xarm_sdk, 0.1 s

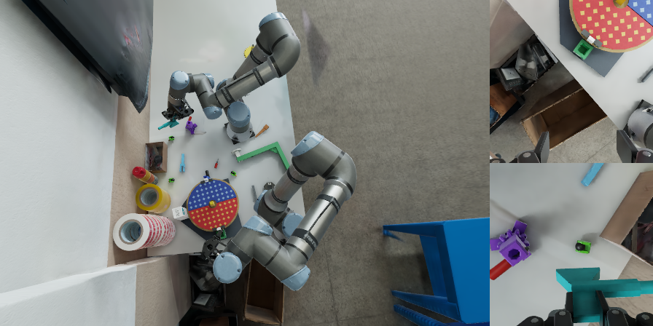R 314 -447 171, 36 -1 -93, 90 25 35, 25. L 296 299 391, 0 -1 -100, -87 -50 1, 66. Camera 219 244 1429, -11 -24 -96, -91 42 0
right.set_servo_cartesian([314.1, -446.8, 171.3, 159.7, 5.4, 103.4])
right.set_gripper_position(242)
left.set_servo_cartesian([295.7, 298.9, 391.4, 179.7, -0.2, -60.0])
left.set_gripper_position(643)

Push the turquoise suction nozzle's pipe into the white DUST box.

right.set_servo_cartesian([316.7, -425.6, 180.0, 157.0, 2.7, 101.8])
right.set_gripper_position(0)
left.set_servo_cartesian([295.8, 299.0, 391.2, 179.7, -0.2, -60.0])
left.set_gripper_position(644)
